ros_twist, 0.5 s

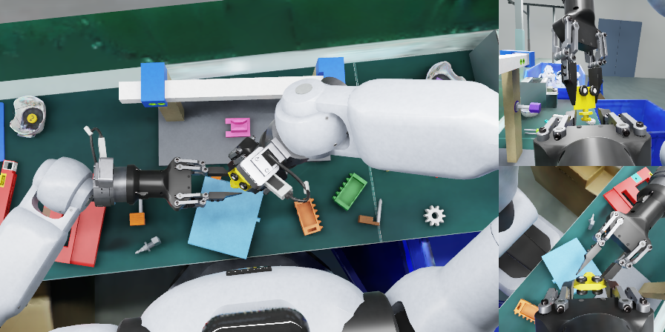R 268 -4 269, -9 36 -93, 78 61 16, 46. L 263 7 248, -9 -99 -14, -99 7 12, 34. Camera 120 -3 1273, 17 -2 -99, -11 -99 0

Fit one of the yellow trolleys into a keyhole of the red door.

right_twist: {linear: {x: -0.002, y: -0.001, z: -0.001}, angular: {x: -0.01, y: 0.01, z: 0.00}}
right_gripper: {position: 0.000}
left_twist: {linear: {x: 0.014, y: 0.095, z: 0.013}, angular: {x: 0.04, y: 0.01, z: 0.01}}
left_gripper: {position: 0.034}
